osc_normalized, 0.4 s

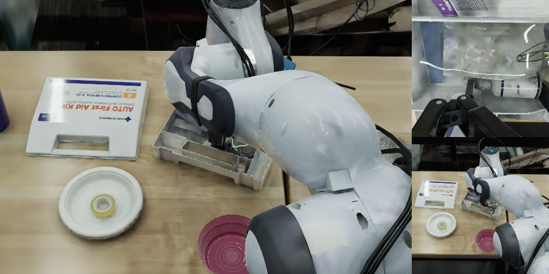R 650 -93 32, 5 0 -100, -72 69 -3, 75. Camera -16 208 900, 60 -23 -77, -37 -93 -1

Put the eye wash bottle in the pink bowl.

[0.002, 0.001, -0.002, -0.001, 0.005, -0.002, 0.53]
